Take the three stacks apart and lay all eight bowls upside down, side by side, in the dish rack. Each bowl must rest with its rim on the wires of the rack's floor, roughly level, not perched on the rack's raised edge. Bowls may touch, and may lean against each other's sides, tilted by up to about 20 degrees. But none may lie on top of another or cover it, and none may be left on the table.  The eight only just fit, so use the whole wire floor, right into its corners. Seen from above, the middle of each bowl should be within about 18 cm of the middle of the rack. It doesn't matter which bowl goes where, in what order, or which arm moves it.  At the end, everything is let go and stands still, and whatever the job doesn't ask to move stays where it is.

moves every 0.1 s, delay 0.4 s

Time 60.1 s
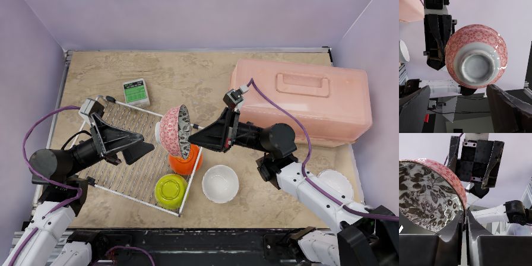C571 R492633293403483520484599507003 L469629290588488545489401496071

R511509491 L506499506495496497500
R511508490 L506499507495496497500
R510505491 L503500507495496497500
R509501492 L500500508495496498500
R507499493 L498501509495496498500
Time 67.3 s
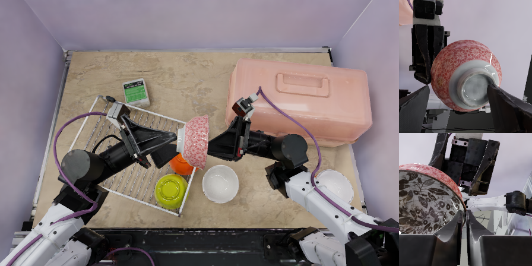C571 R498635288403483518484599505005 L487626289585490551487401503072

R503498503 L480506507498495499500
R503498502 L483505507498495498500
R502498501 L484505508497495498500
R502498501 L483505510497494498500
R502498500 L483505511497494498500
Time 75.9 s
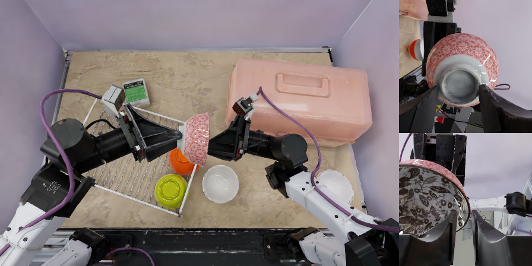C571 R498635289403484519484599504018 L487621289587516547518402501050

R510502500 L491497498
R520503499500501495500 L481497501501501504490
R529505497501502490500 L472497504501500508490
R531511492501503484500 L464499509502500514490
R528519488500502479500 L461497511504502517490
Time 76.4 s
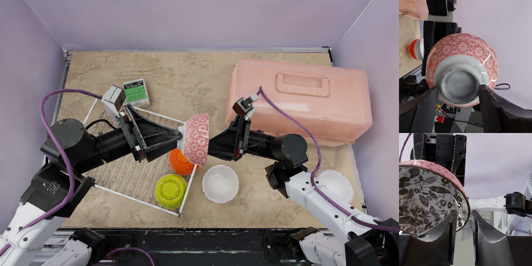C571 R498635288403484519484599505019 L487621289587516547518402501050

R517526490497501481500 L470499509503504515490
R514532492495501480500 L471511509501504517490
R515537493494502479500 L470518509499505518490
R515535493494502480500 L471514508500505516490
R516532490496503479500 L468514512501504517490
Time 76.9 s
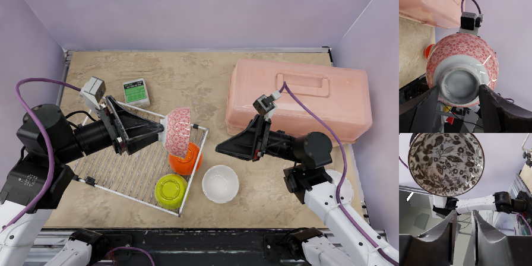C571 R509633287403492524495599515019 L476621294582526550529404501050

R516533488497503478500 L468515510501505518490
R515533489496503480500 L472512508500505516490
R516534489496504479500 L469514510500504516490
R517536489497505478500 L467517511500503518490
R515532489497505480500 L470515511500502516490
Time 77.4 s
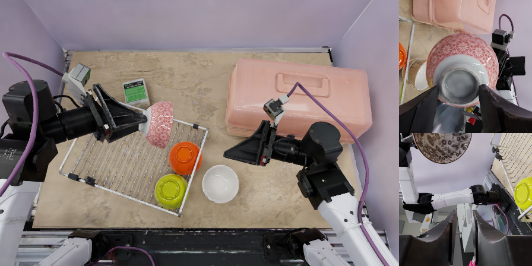C571 R513639285404512527517597517019 L464628301575543550549413502050

R515531489498505480500 L468517514501501518490
R516532488499505479500 L466519515500501519490
R514529489498504481500 L469516513500501517490
R513530488499504480500 L466518516500501518490
R513530488499505479500 L465521516500501519490
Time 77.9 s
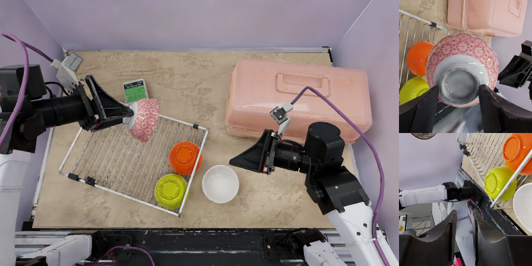C571 R518647283411532533539590518019 L453634308567557548565424500050

R512527490499504481500 L469517513500500517490
R513529490500505480505 L467519515501500518490
R515531491500506478505 L466520516501500519490
R513529491499506480500 L469516515501500517490
R514532491499506479500 L467519518501499518490
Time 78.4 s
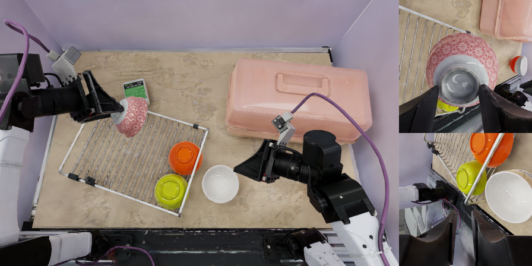C571 R522656280422549538559579519019 L443642315554569548579439499050

R515535493499507478500 L466521519501499519490
R514535493498507480500 L468518518502499518490
R514539493499507479500 L467521521502499519490
R516541494498508478500 L468521522503499519490
R515542494498508478500 L470521520503499518490
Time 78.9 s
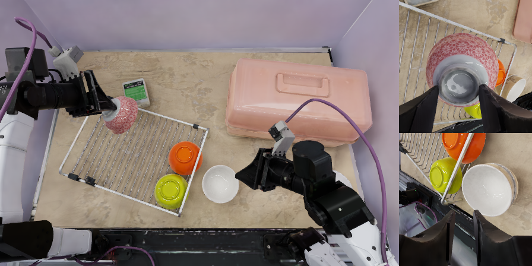C571 R525662277435562545575563521023 L433652321539579548590456498050

R514541497498509479500 L476523517503499518490
R513541499498510480500 L482524511502499517490
R512539499497510481500 L487524507500499516490
R511536500497510483500 L491519506500500514490
R511528500498509487500 L492512506501500510490
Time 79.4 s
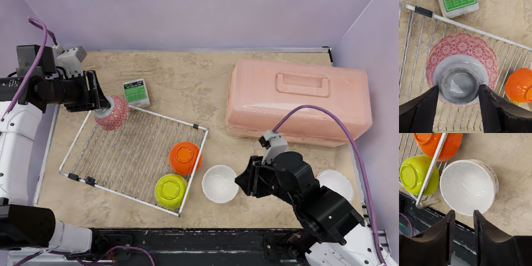C571 R526669276450570550586545523023 L424660328523584549597475498050

R511526500498508489500 L493511504501499509490
R510523500499508491500 L494511502500499508490
R508525500498507491500 L496512501499499508490
R507526500498506490500 L497510501500499508490
R507525500498506490500 L497510501500499508490
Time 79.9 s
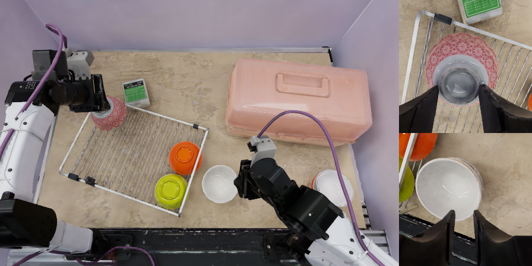C571 R526676276465577553594529519023 L421667330510586550599490498050

R507523500498506492500 L496509500500499507490
R508519499498506494500 L495505500500499505490
R509517498498505496500 L495501500500499504490
R509516497498505496500 L495500500500499503490
R508516496497504496500 L495500499
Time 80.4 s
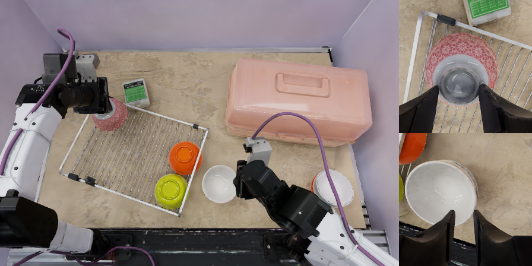C571 R526680276472579554596522518023 L421670330504586550600496498050

R508515496497504496500 L496500499
R508515496497504496500 L497500499
R507514496497503496500 L498500499
R505510497498502497500
R503504498
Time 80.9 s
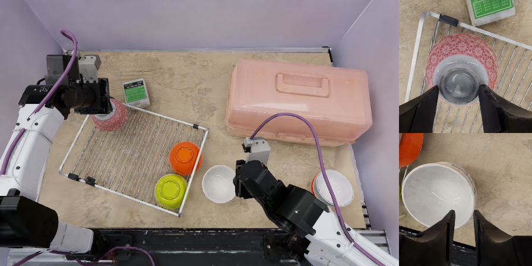C571 R526681277474579555597520516023 L421671331502586551600499499050

R502501499
hold
hold
hold
hold
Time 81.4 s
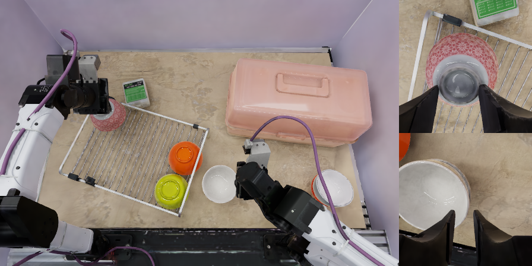C571 R528684276478581555598518513023 L420671331500586551600500499050

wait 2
R502503500 L498510498497500500490
R502506501499500501500 L496519497494500501490
R502509501499500502500 L493528499494500501490
R500510502498499504500 L492535501494500501490
R496508504499498505500 L489535506496500500490
R492506505500497506500 L486529513
R489509506501497506500 L486520516
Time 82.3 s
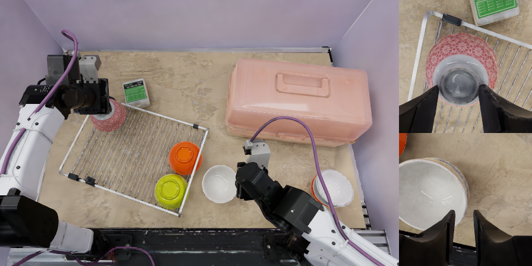C571 R529686276479582554598517512023 L420672331500587549600501499050

R487513507501497505500 L487516514
R488513507501497504500 L492512509
R488510507501497504500 L495510506
R490504506501498504500 L496509504
R491501505501498504500 L496508503
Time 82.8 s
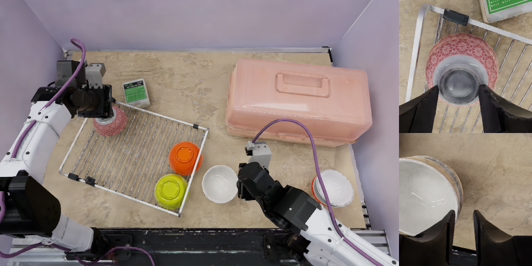C571 R530691276479583552598518511023 L417683332499590544600502498050

R492499504501498504500 L496508503
R493498504501498504500 L496507503
R494499503501498503495 L496506502
R494499502501498503495 L496506502
R495499502501498503500 L496506502
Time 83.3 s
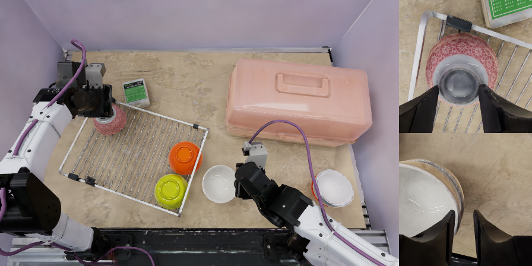C571 R529694277479583552598518511023 L417685333499589546600502498050

R497499501 L497505502
R498499501 L498504501
L500503500
R500499500500499500481 L501502499499500500514
R500500500500500500481 L501500499499500500510
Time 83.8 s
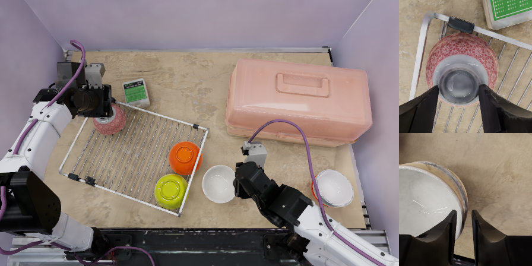C571 R527694277476582552597521512019 L416685333499589546600502499050

R501498500500500500489 L501495499499500500509
R501497499500500499495 L501489498
R501492499500500499495 L500480498
R502487498500500499495 L500472498
R503477498 L501464498502498496500
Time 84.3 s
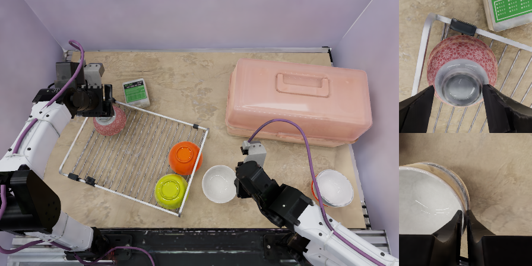C571 R527694278474581552597522513006 L415686334499589546600502499061

R503468497 L502462495504495492500
R501460499499501504495 L505463488506492486500
R497455503500501511495 L509457483510490481500
R492456506500502519495 L514453479513489477500
R486457508499501524495 L518457476514489474500
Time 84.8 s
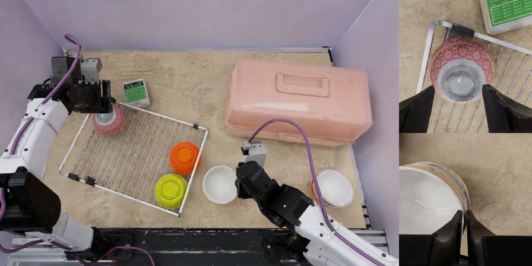C571 R528693277476583551597521513006 L415681335501588547600500499060

R477459509498500528495 L521464478513490472500
R470459510498498530495 L523468480513490471500
R463458514499498532495 L524470480512492470505
R457456518501498535495 L525469481513493470505
R453455521502498537495 L525467481513495469506
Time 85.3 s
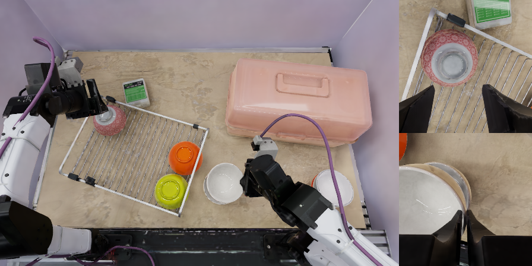C571 R530685277470582548595530508006 L417671329513581557597479508060

R451457521501498537495 L526467481512496469500
R450460520501498537495 L526468480511498468500
R451464518500498536495 L527468480511499468500
R451465518500497536495 L527469479510502468505
R452462519501497536495 L527469478509503468505
